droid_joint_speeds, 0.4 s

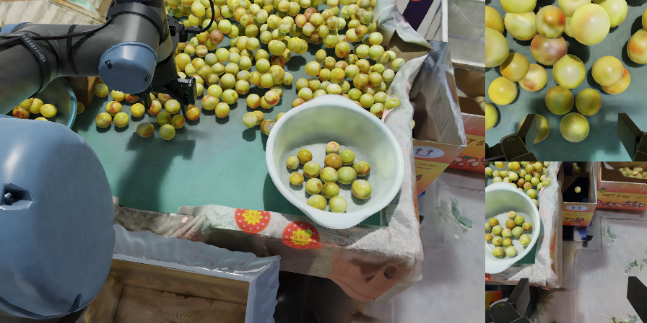R joints -72 -54 -113 -77 82 16, 372 -365 410, 46 0 -89, -1 -100 0, 88. L joints -86 -122 -89 -59 90 8, 665 216 66, 0 0 -100, -9 -100 0, 75. Camera 154 15 757, 49 3 -87, 8 -100 1

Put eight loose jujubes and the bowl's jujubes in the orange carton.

[0.00, 0.00, 0.00, 0.00, 0.00, 0.00, 0.00, 0.00, -0.17, -0.11, 0.29, 0.00, 0.05, 0.14]
